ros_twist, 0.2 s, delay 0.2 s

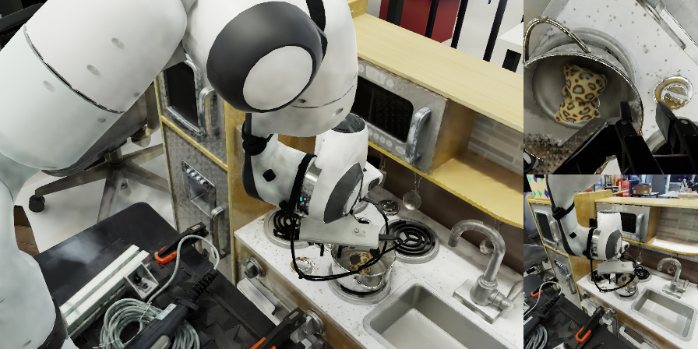R 570 11 146, 9 7 -99, -69 72 -1, 27. Camera -3 -491 958, 48 61 -63, 79 -62 0

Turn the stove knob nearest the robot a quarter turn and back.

twist: {linear: {x: -0.032, y: 0.088, z: -0.040}, angular: {x: -0.15, y: 0.00, z: 1.37}}
gripper: {position: 0.028}
